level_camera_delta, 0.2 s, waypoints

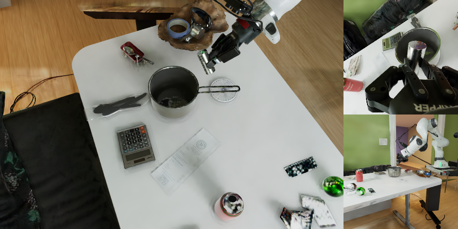R 121 627 513, -72 57 -40, -10 48 87, 32. Camera 823, 1 89 46, 100 -1 0

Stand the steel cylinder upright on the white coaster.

R538512509521476538468
